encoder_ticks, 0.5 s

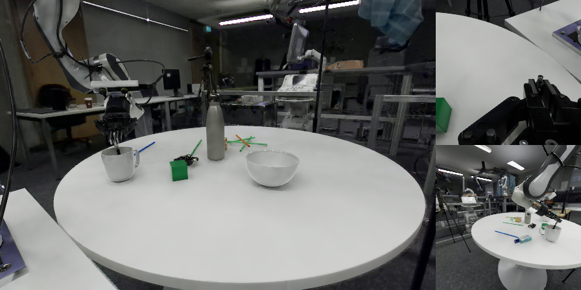R joints 37 24 -9 -119 -20 86 -18, 352 68 141, -50 -72 -48, -82 57 0, 12. Camera 61 -571 304, 73 62 -28, 64 -77 -2
2472,2317,1941,696,1817,3026,1838,12

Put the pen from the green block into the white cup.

2471,2336,1944,696,1820,3058,1843,0
